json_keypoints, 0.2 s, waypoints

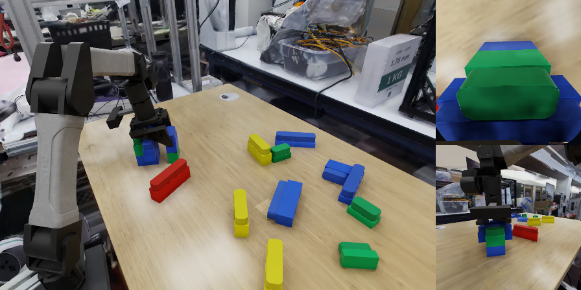R 319 306 74, 16 -7 -99, 35 93 -1, 60. Camera 161 -406 514, 34 76 -55, 90 -43 -5
{"arm": {"points": [300.4, 314.4, 192.3, 304.9, 268.8, 74.4, 333.1, 343.2, 73.6]}}

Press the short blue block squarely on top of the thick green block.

{"arm": {"points": [295.0, 311.3, 179.9, 308.0, 286.0, 61.7, 321.7, 321.7, 61.8]}}
